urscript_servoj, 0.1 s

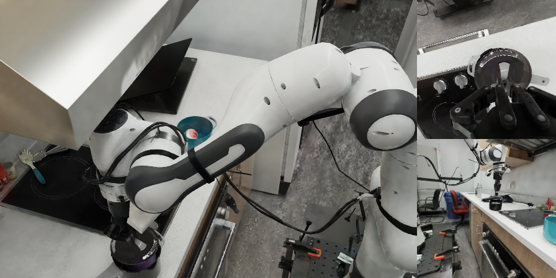R joints 12 8 4 -115 0 123 31, 556 161 325, -2 1 -100, 25 97 0, 12. Camera 195 696 1176, 24 -71 -66, -95 -31 0
servoj([0.2089, 0.1466, 0.0704, -2.0073, -0.0040, 2.1447, 0.5373])
rq_move(219)

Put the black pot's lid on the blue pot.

servoj([0.2111, 0.1181, 0.0704, -2.0212, -0.0183, 2.1415, 0.5485])
rq_move(255)
